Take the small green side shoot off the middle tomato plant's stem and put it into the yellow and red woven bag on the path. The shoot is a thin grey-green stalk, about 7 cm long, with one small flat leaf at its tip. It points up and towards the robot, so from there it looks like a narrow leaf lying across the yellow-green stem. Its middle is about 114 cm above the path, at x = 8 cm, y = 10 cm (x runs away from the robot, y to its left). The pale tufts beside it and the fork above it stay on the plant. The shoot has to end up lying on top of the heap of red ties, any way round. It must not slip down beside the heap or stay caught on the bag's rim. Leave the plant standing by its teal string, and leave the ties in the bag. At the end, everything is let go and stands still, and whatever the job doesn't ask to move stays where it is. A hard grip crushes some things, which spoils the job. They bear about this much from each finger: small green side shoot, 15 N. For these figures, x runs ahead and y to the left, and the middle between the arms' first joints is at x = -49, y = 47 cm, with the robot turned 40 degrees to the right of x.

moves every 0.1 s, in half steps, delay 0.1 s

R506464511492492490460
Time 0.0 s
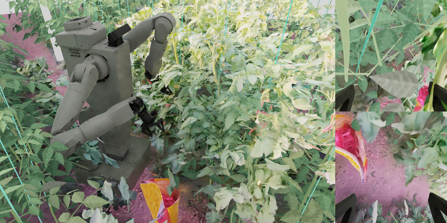C534 R487730530553583483580444478089e368717489 L509734650573562469494461408089e500599639

R510430526485484482460
R515402537479480478460
R518394538479478476466e540508500
R522394543478478474482e547516506
R522404554482478473494
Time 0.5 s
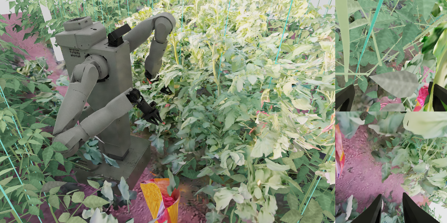C534 R491711534568569477571430499022e374715487 L509734650573562469494461408089e500599639

R522410560481476477500
R527398552478478474500
R530396555478478474500
R531402561480478473500
R534402564479478471500
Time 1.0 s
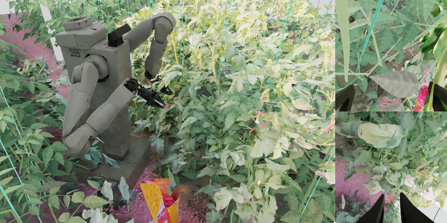C534 R498689546584550480554419524019e388716487 L509734650573562469494461408089e500599639

R535406566480478473500
R537410567480476473500
R539412567480476473500e584484510
R543420565479478476500e583482512
R547420566479480476500
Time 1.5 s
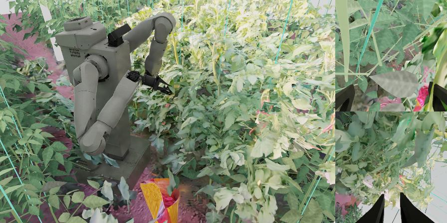C534 R507668561596527490529417548019e408715490 L509734650573562469494461408089e500599639

R552424568480480473500
R555430569480478475500
R560438566479478478500
R564440564479480476500
R563454556486488486500
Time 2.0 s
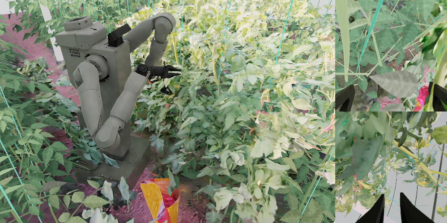C534 R522651576600505504501425567019e426712495 L509734650573562469494461408089e500599639

R558466547496494495500
R553466547
R553474540
R551482535
R543488525
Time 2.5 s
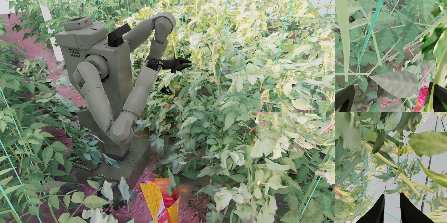C534 R537643585600501507496428569019e442709504 L509734650573562469494461408089e500599639

R530492523
R523494517
R521496516
R518498515
R514500514
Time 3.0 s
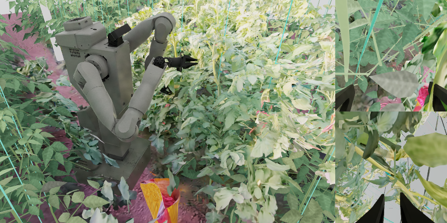C534 R544642587600501507496428569019e447707508 L509734650573562469494461408089e500599639

R513500512
R512500510
R513500512
R511500513
R505502513
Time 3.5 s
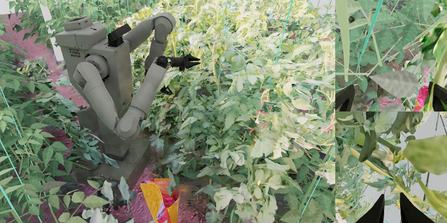C534 R549641588600501507496428569019e449707509 L509734650573562469494461408089e500599639

R500502511
R497500510
R497502510
R498500507
R498500505
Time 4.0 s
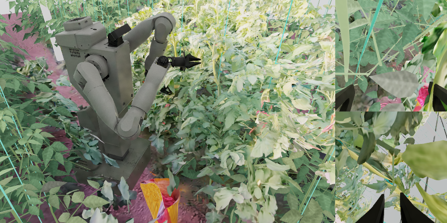C534 R549642589600501507496428569019e450706510 L509734650573562469494461408089e500599639

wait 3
R525500504
R549498506
R564500507
R560498506498500501500
R540498505
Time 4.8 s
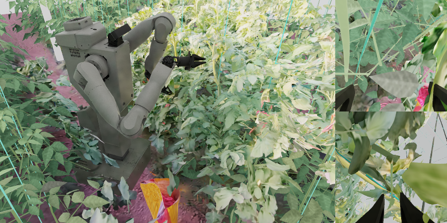C534 R558641590600501508495428569019e454705513 L509734650573562469494461408089e500599639

R534498500
R532498501
R532500501
R526500501
R519500500
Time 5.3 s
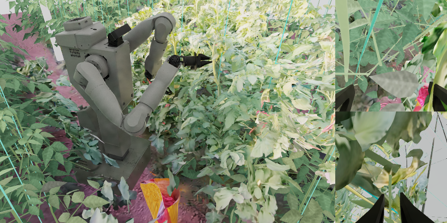C534 R567641591600501508495428570019e458704516 L509734650573562469494461408089e500599639

R515500501
R515500501
R515500501
R516500498
R514500497
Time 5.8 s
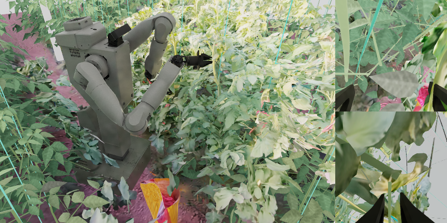C534 R570641592600501508495428570019e459703517 L509734650573562469494461408089e500599639

R508500497500500500487
R502500499500500500487
R502502499500500500495
hold
hold
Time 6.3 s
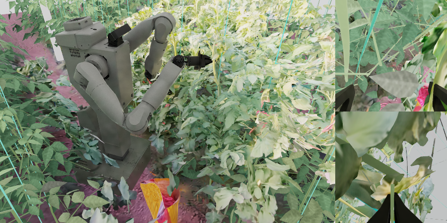C534 R571642592600501509495429570005e459703518 L509734650573562469494461408089e500599639

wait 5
R497490499
R493480498
R481480494
R466474489501502502500
R443468484502502506500
R434474477501504515500
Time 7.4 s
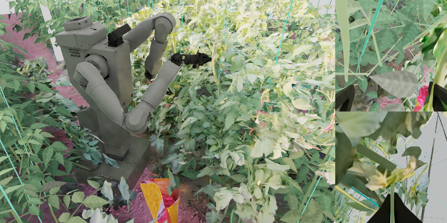C534 R565637591600503508497428569005e459701516 L509734650573562469494461408089e500599639

R432486469502504523500
R431490468501506527500
R439490473500506523500
R440494475501506527500
R436502470503506533500
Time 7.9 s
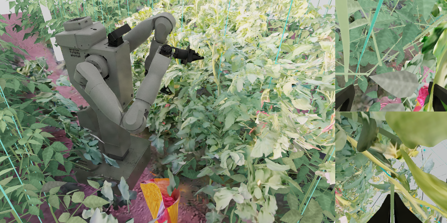C534 R549636584596526503517428567005e459695512 L509734650573562469494461408089e500599639

R433502467504508535500
R435502466502510535500
R435508468503508537500e486426450
R435510466505508537500e472408434
R432512448501514538500e448380408
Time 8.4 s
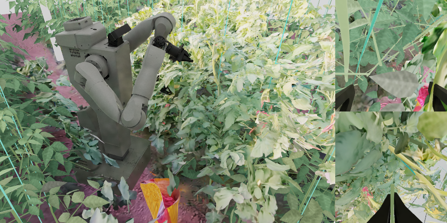C534 R535639579584554501542434563005e458685507 L509734650573562469494461408089e500599639

R435510445502514535500
R435518449503512537500e419366410
R433526443502514542500e414374421
R431530438502514542500e411388430
R426534437505514543500e409402437
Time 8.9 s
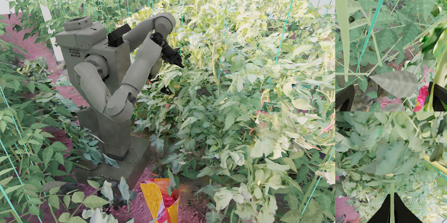C534 R520646570563578497564450558005e444661489 L509734650573562469494461408089e500599639

R430538436504516541500e413424447
R437540438504516535500e420444456
R452530449503512525500
R458536460502508523500
R458552466503506526500e452486479
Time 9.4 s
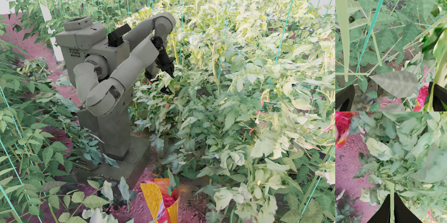C534 R507656558540592495581468550005e428649479 L509734650573562469494461408089e500599639

R456558467503506526500e450486480
R460546466501508521500
R461546463502508518500
R461560469503506520500
R463572473504504522500e457498486
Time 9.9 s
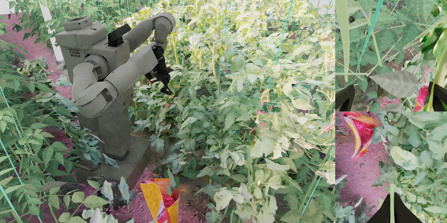C534 R500668552524597496587481546005e420649476 L509734650573562469494461408089e500599639

R465574472503506520500e457492486
R468558471502506516500
R473548473500504513500
R475564479500502513500
R472576482503502514500e471506491
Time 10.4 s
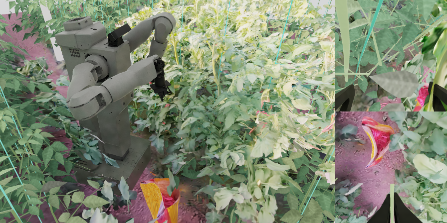C534 R493687546508600497591493542005e411651473 L509734650573562469494461408089e500599639

R472578482503504514500e472504493
R478562480502504510500
R484554485502504506500
R483570487503504508500
R477584489502504512500
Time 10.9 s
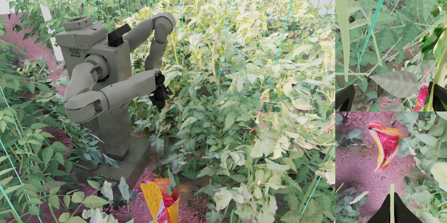C534 R489705542501600499592499539005e406655471 L509734650573562469494461408089e500599639

R481578490502502510500
R486572490502504506500
R488574490504504505500e485550499
R485576488504506505500e483554500
R486588490504506505500e484556502
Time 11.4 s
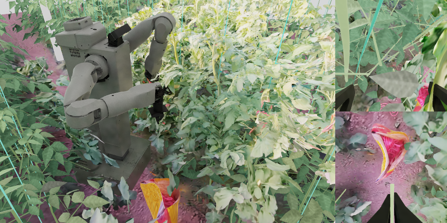C534 R487722540499600501593500537005e403663471 L509734650573562469494461408089e500599639

R485594493504508505500
R483588493504508505500
R489578493503508503500
R493574492503508501500e482548504
R495574491504508499500e481552505
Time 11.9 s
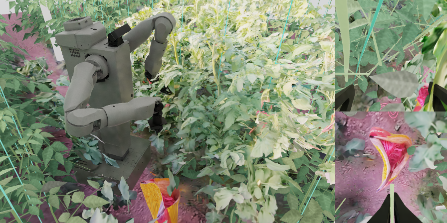C534 R487741539500600504595499532005e400673472 L509734650573562469494461408089e500599639

R488590496506510500500e477556506
R481602494505512502500
R483598493504512501500
R488584496506510498500
R492576496506510498500e480542509
